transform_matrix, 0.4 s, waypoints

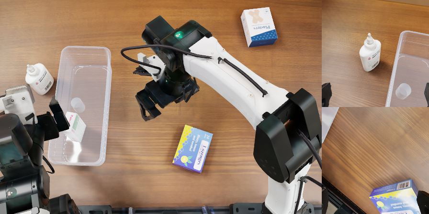R 261 23 131, -23 24 -94, 56 -76 -33, 94. L 247 310 188, 83 19 -52, 23 -97 1, 95. Camera 6 38 904, 31 -2 -95, -2 -100 1
right matrix: 0.797 0.559 -0.230 0.261 0.603 -0.759 0.244 0.023 -0.038 -0.333 -0.942 0.131; gripper: 0.094
left matrix: 0.507 0.231 0.831 0.247 0.130 -0.973 0.191 0.310 0.852 0.012 -0.523 0.188; gripper: 0.095

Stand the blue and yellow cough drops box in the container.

right matrix: 0.909 0.245 -0.336 0.247 0.327 -0.921 0.210 -0.023 -0.258 -0.301 -0.918 0.127; gripper: 0.096
left matrix: 0.477 0.266 0.838 0.247 0.132 -0.964 0.231 0.317 0.869 0.000 -0.494 0.203; gripper: 0.096
